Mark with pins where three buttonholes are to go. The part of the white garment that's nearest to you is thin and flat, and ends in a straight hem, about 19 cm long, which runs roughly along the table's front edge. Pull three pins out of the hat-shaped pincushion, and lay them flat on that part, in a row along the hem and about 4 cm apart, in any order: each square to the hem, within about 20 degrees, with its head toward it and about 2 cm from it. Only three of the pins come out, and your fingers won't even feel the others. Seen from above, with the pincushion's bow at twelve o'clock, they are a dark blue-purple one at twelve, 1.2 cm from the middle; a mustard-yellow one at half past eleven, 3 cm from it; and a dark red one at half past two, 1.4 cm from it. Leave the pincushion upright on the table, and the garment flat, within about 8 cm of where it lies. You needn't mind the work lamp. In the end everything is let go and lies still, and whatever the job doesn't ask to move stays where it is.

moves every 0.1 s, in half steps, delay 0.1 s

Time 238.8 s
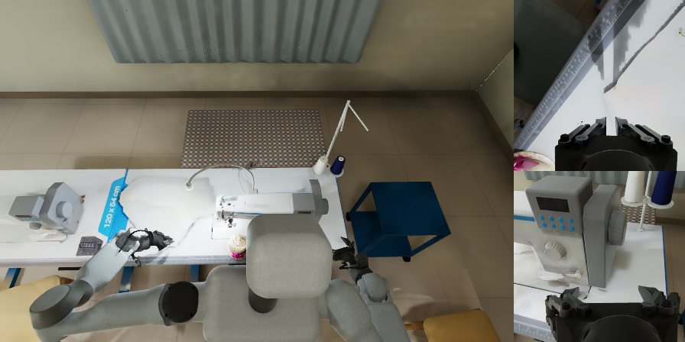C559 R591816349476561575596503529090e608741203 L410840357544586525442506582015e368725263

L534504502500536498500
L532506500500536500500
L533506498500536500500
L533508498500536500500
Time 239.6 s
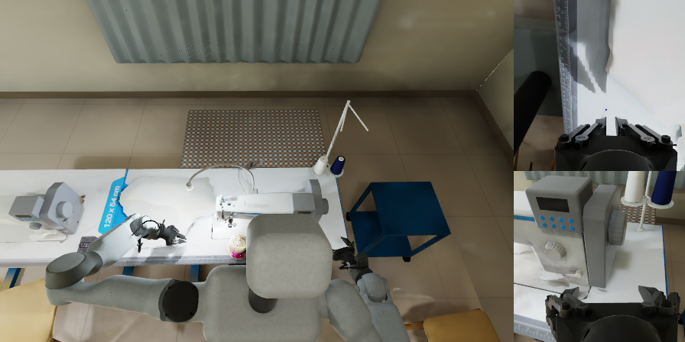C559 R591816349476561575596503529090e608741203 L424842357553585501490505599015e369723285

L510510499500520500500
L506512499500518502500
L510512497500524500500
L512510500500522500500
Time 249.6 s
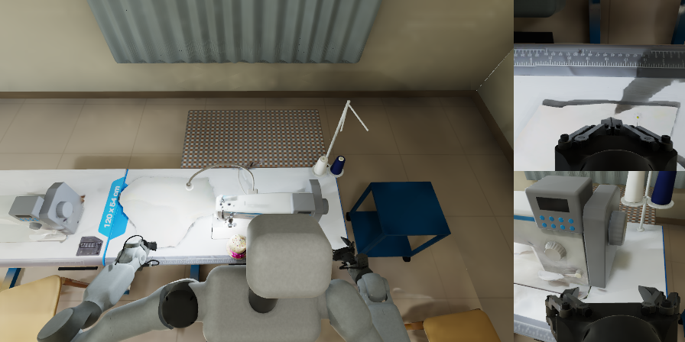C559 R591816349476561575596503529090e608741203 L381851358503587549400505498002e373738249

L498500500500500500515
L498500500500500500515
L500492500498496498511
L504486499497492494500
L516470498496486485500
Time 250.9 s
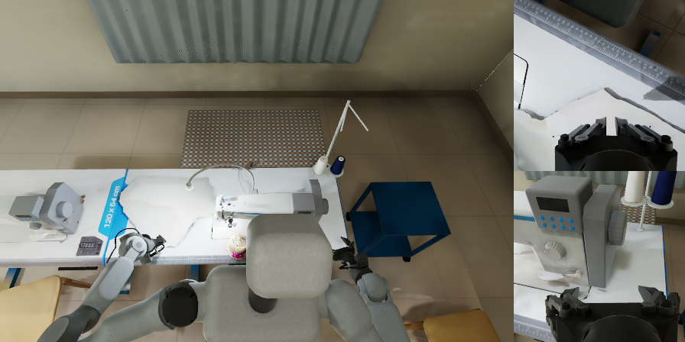C559 R591816349476561575596503529090e608741203 L397838355517589543415535461015e374737244

L568482493493474475500
L570484491491474473500
L568486491491476473500e497498504
L568488493493476475500e497498504
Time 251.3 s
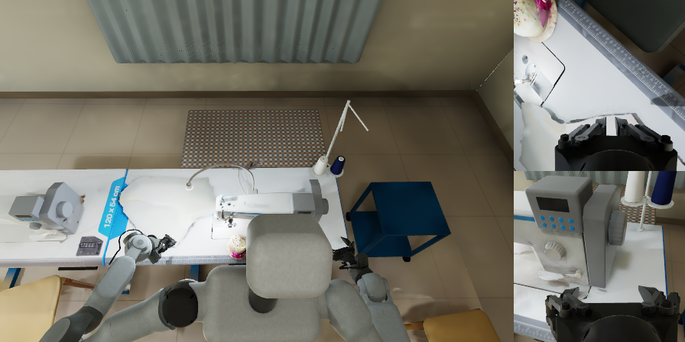C559 R591816349476561575596503529090e608741203 L410836352526587541434547442015e375738243

L568490489491474475500
L570492489491474475500
L570492493491476475500
L572492491491476473500
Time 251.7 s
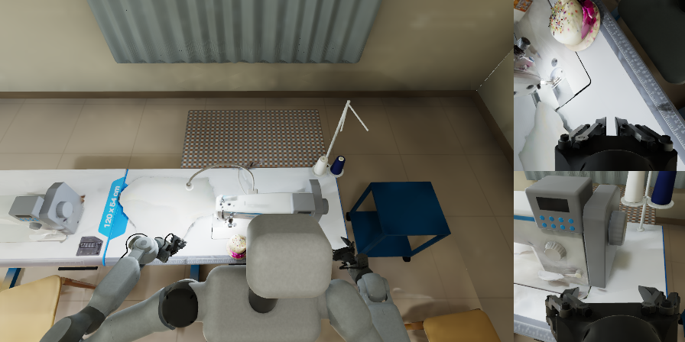C559 R591816349476561575596503529090e608741203 L425834350535583542460554426015e375739243

L570494491491474475500
L572496491491474473500
L571494493493474473500
L569496495491474473500
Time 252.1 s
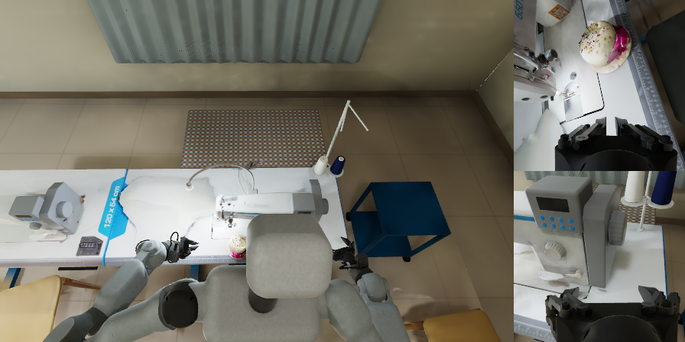C559 R591816349476561575596503529090e608741203 L439833348542579545487555417015e376742243

L573496494491474473500
L569498495493474475500e523544481
L569500495491474473500e529552476
L565500498492474471500
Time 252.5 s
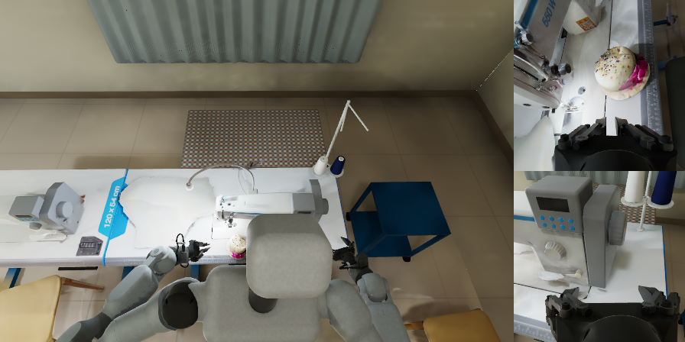C559 R591816349476561575596503529090e608741203 L451834347547574549511550414015e378748241

L559500500493474473500
L554502501491474473500
L552502501491474473500
L542504503493472473500
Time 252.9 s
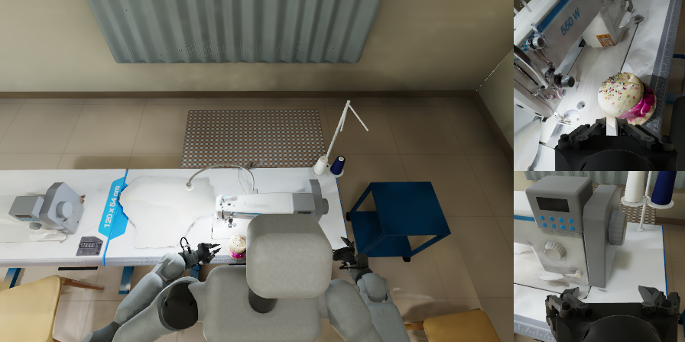C559 R591816349476561575596503529090e608741203 L465835346551566555540538417015e387760234

L540506503491472473500
L534508504491472475500
L529506506491474475500
L518504502494486483500
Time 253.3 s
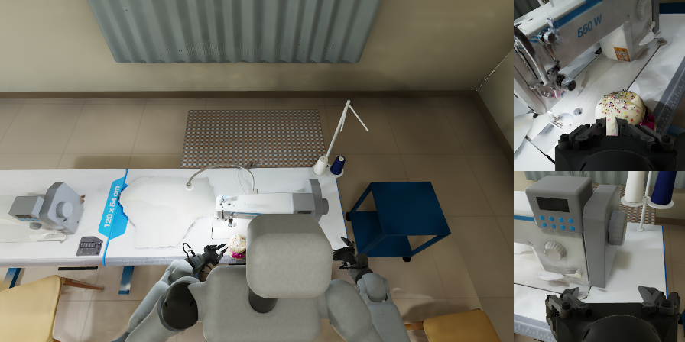C559 R591816349476561575596503529090e608741203 L473836346551559562563523426015e397768227

L512506504496486487500
L513504508496482483500
L516506502496486485500
L510508503495488489500
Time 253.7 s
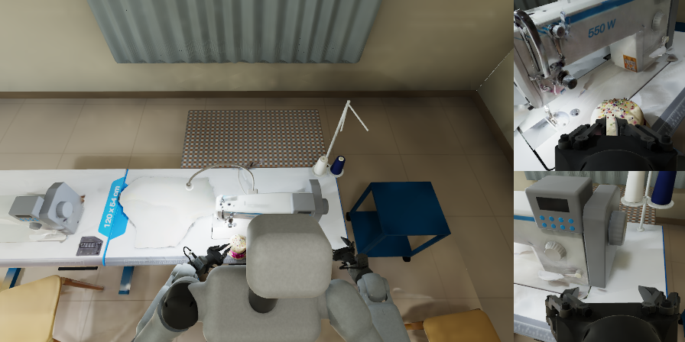C559 R591816349476561575596503529090e608741203 L476837347551556566573513433015e404773223

L508506503495490489500e530516486
L507506505497490492500
L505502505499492494500
L505504505499494494500
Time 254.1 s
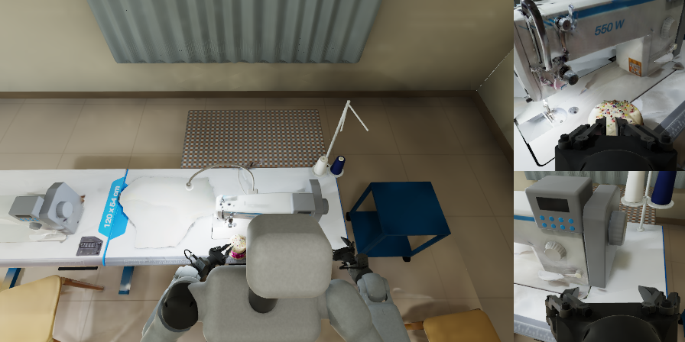C559 R591816349476561575596503529090e608741203 L478838347550554568578507438015e410775221

L505506507499494494500
L503504504
hold
hold
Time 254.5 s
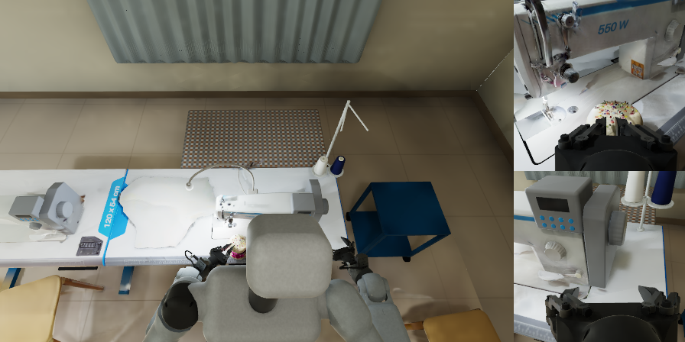C559 R591816349476561575596503529090e608741203 L479839348549553569580503440015e412777220

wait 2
L503504504
L507508509
L505506507
L503506504
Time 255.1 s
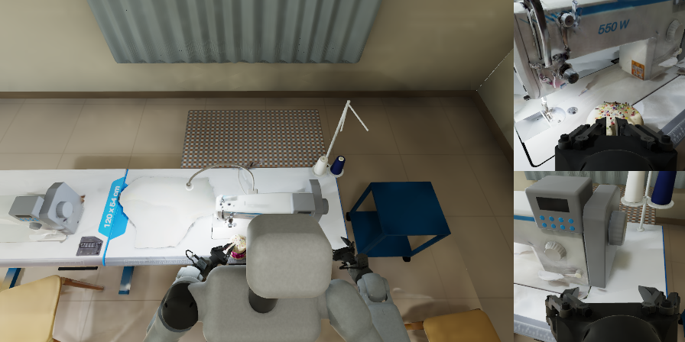C559 R591816349476561575596503529090e608741203 L480840349549553569580503440015e413778221

L503506504
L503506504
L503508504
L503508504
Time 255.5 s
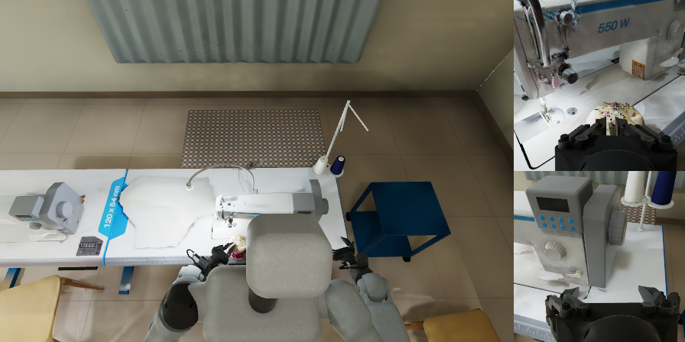C559 R591816349476561575596503529090e608741203 L481841350549553569580503441015e413779222

L505508507
L503506504
hold
hold
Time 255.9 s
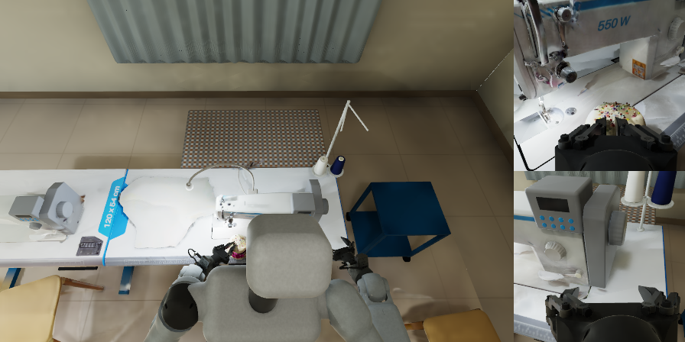C559 R591816349476561575596503529090e608741203 L481842351549553569580503441015e414780223

hold
L498500500500500500486
L500500500500500500486
L500500500500500500493
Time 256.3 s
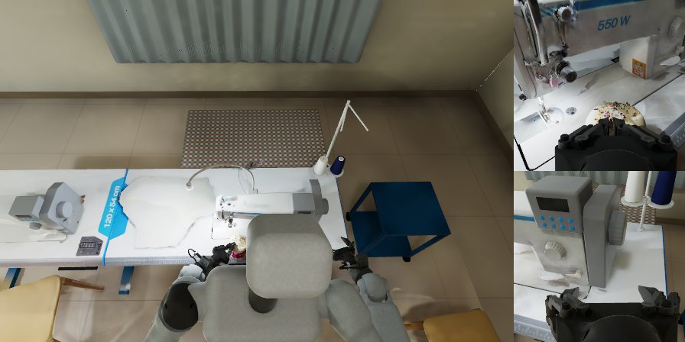C559 R591816349476561575596503529090e608741203 L481842351549553569580503441005e414780223

hold
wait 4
L500492500
L500486500
L500474500
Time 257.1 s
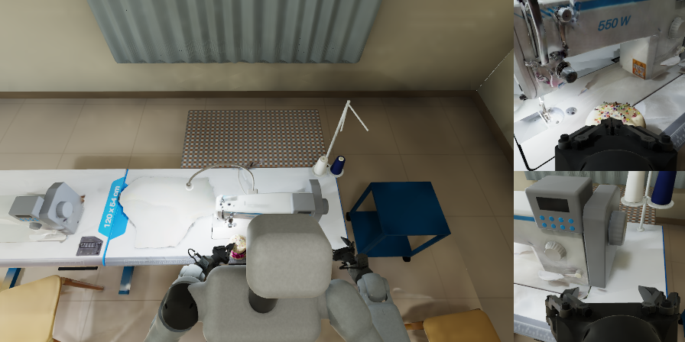C559 R591816349476561575596503529090e608741203 L481841351549553569580503441002e414780223

L500466500
L500462500
L498462498
L492470497
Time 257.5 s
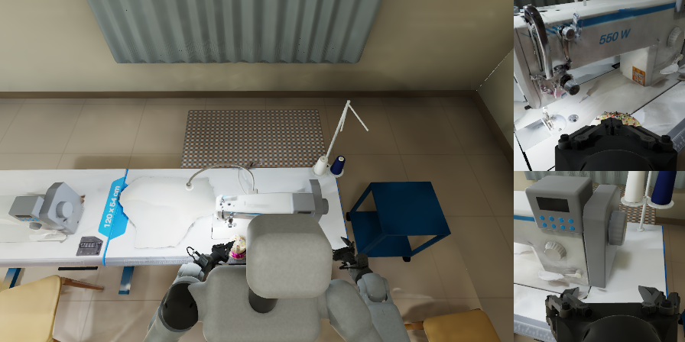C559 R591816349476561575596503529090e608741203 L481835351549553569581503441002e413779222

L484476498
L488488498
L496496499
hold
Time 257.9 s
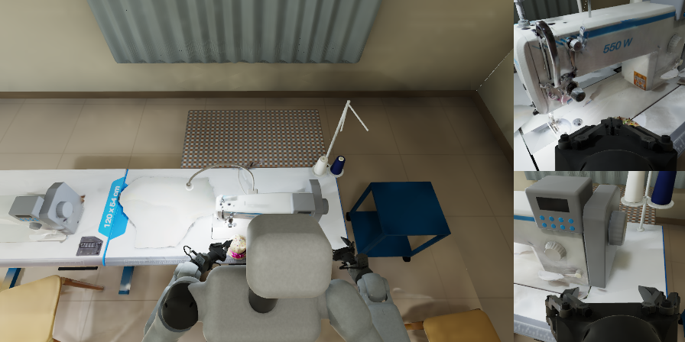C559 R591816349476561575596503529090e608741203 L479831351549553569580503441002e411777221

hold
L484498496501506506500
L468498496502512512500
L452498500508520519500
L448500499509526525500
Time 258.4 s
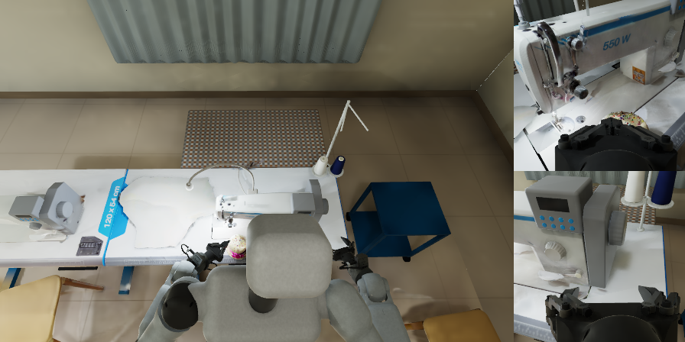C559 R591816349476561575596503529090e608741203 L475831350551555567576509435002e406774223

L441506500509526527500
L445504501509526525500
L443508501509526527500
L443506503509526527500
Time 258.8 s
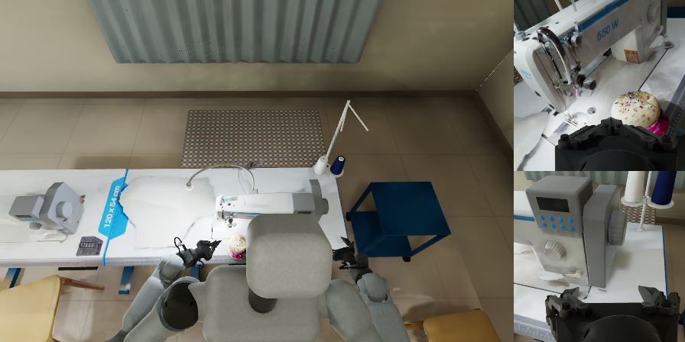C559 R591816349476561575596503529090e608741203 L465831350552560561561524424002e395767229

L443508503509526527500
L443510503509526527500e469468524
L445512503509524525500e473470523
L445510505509524525500
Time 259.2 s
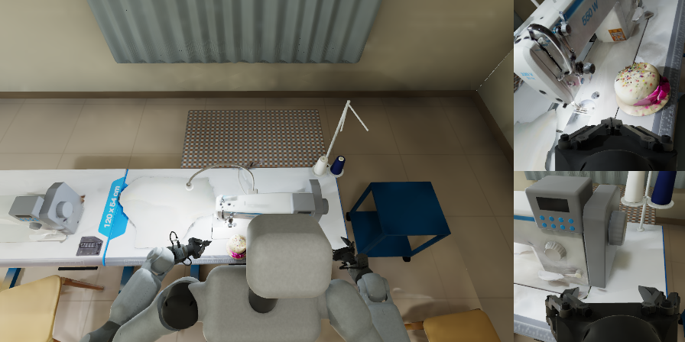C559 R591816349476561575596503529090e608741203 L452832351551567554535541416002e385758235

L443512503507526527500
L443510505509526527500
L445512505509526525500
L447512505507526525500
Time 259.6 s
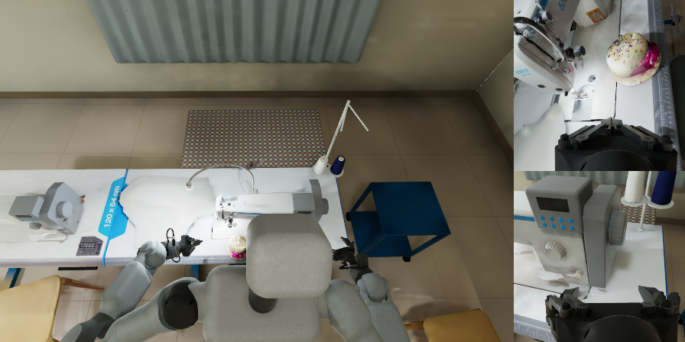C559 R591816349476561575596503529090e608741203 L441834352548573549509551414002e379750241

L443514507509526527500
L445514505509526527500e488482515
L447514503509524525500
L447512507509526525500
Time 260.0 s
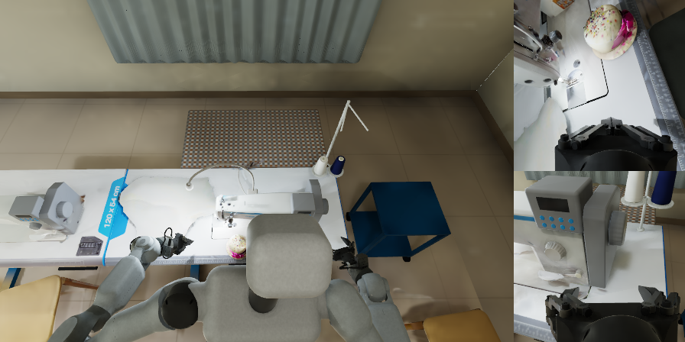C559 R591816349476561575596503529090e608741203 L430836354542579544482555419002e376745245

L447512507507526525500
L445512507509524525500
L447514505509526525500
L449516503507526525500
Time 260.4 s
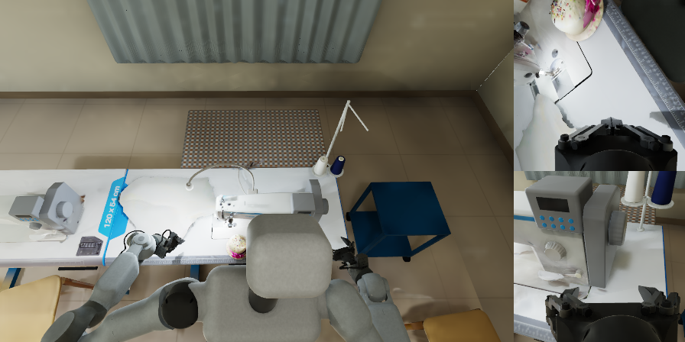C559 R591816349476561575596503529090e608741203 L419838355535584542456554428002e374742248

L447514507509526525500
L447516503509526525500
L449518503509524525500
L451518504507524525500
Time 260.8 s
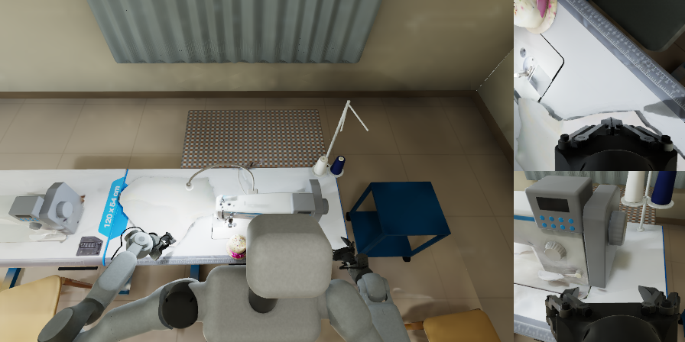C559 R591816349476561575596503529090e608741203 L408841357526587541433547443002e373739249

L453518502507526525500
L455518502507526525500
L462520499507526523500
L466518500507526525500
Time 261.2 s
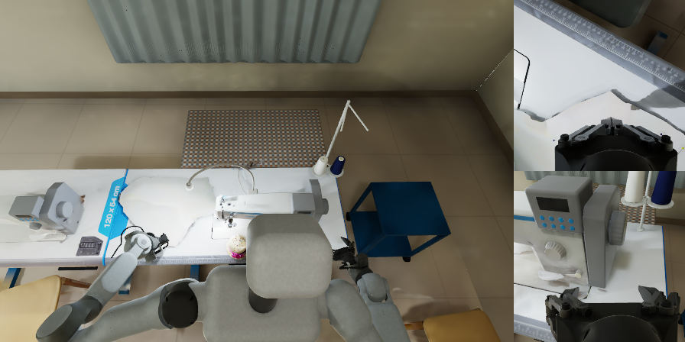C559 R591816349476561575596503529090e608741203 L399844358517589543415536461002e372737251

L470520496507526525500e492476517
L476518499507526523500e492474517
L485512494502514514500
L489512494502512512500
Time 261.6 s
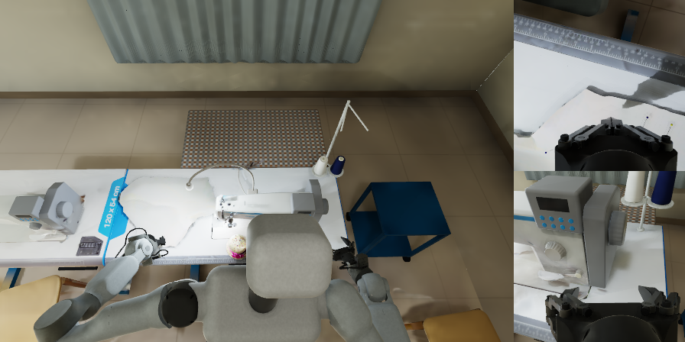C559 R591816349476561575596503529090e608741203 L394846359510589545405521479002e371733254

L488512500506518517500
L492512497504516513500
L495512495503510510500
L494512497501508508500
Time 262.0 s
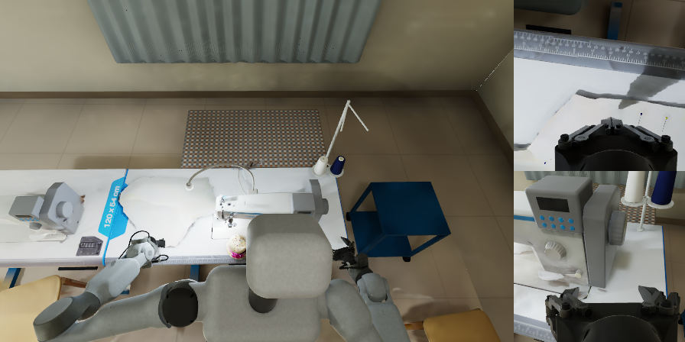C559 R591816349476561575596503529090e608741203 L392848359506588548401512489002e370732255

L496512497501510508500
L494508499501508506500
L497510496501506506500
L496510497501506506500
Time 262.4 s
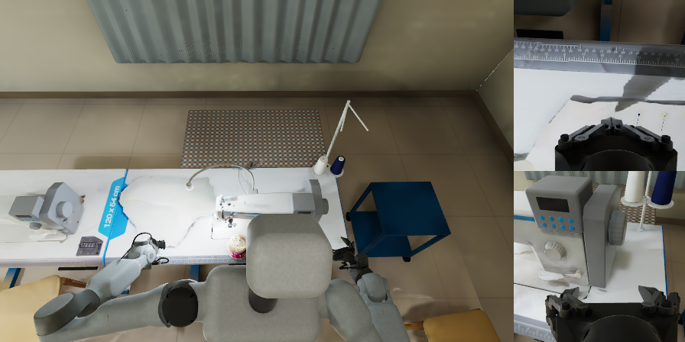C559 R591816349476561575596503529090e608741203 L391850359504587549400507495002e370730258

L499510496
L498504498
hold
hold
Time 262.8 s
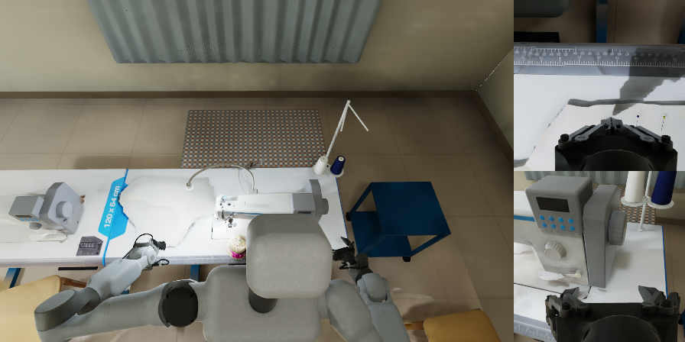C559 R591816349476561575596503529090e608741203 L391851358503587549400505498002e369729260

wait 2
L500500500500500500540
L500500500500500500540
L500494500500500500535
L500486500500500500516
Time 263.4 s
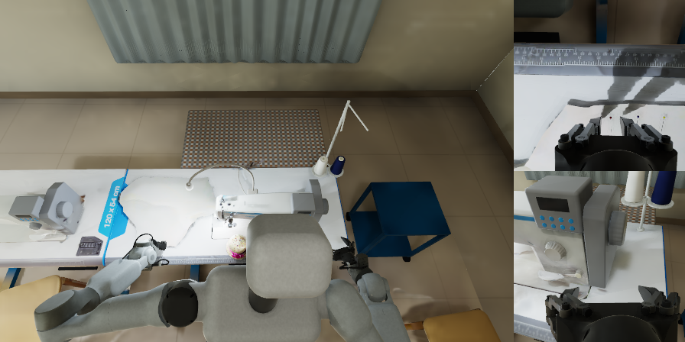C559 R591816349476561575596503529090e608741203 L391851358503587549400505498030e369729260

L502468500502500500505
L504454501
L504440499
L504432497
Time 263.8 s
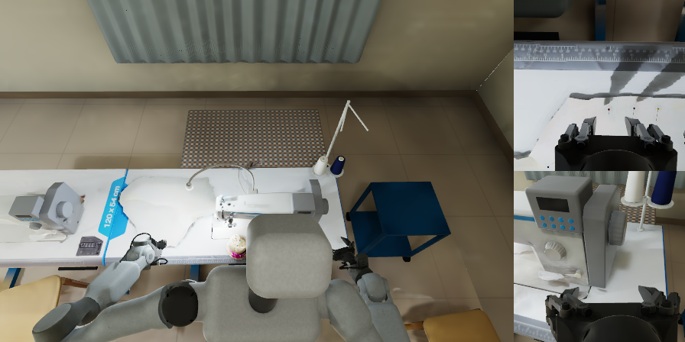C559 R591816349476561575596503529090e608741203 L391844358502588548400504498045e372733250

L505436495
L505444493e510484467
L503460494e502474486
L503474494
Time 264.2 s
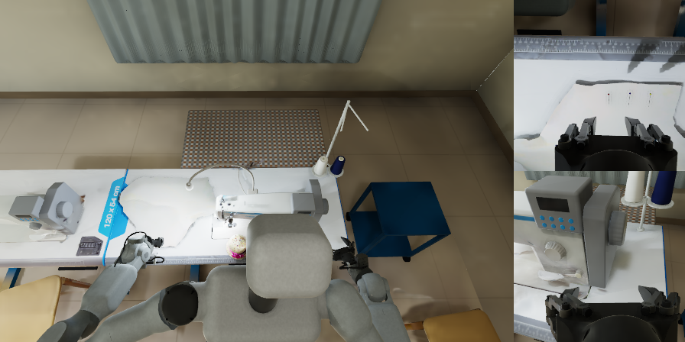C559 R591816349476561575596503529090e608741203 L391832356502587549400504497045e375733240

L503490496
L504496499
L502500498
hold
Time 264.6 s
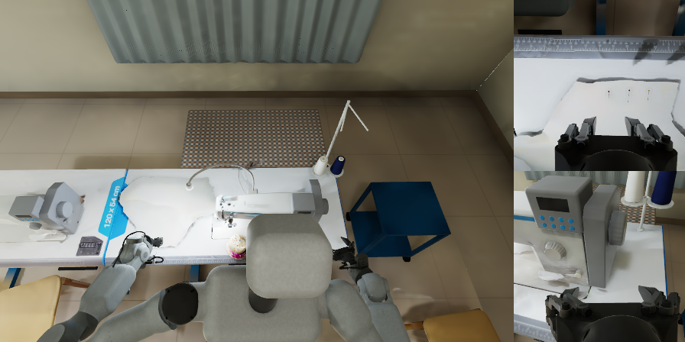C559 R591816349476561575596503529090e608741203 L391830356503587549400504498045e375732239

hold
hold
hold
hold
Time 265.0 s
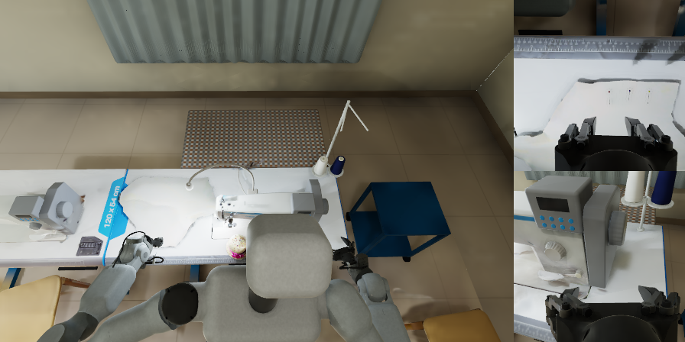C559 R591816349476561575596503529090e608741203 L391830355503587549400504498045e375732239

hold
hold
hold
hold
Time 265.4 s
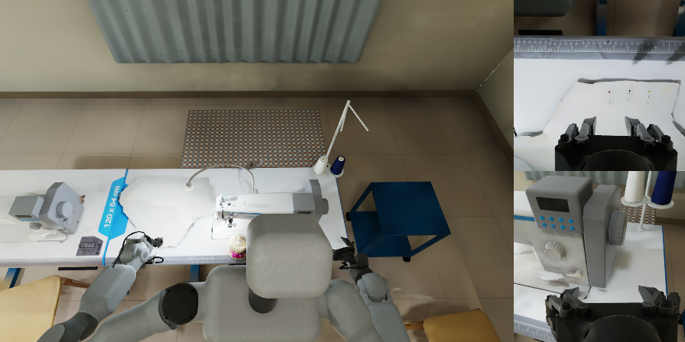C559 R591816349476561575596503529090e608741203 L391830355503587549400504498045e375732239

hold
hold
hold
hold
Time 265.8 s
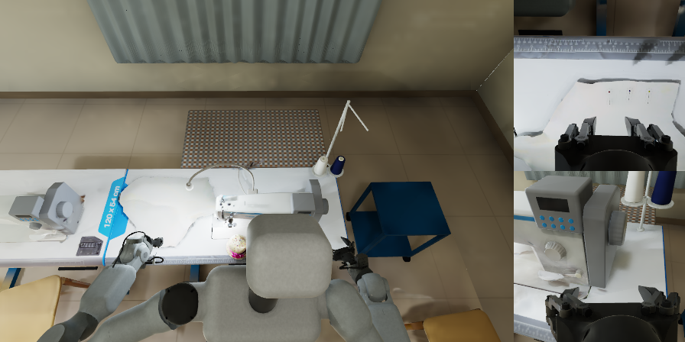C559 R591816349476561575596503529090e608741203 L391830355503587549400504498045e375732239

done
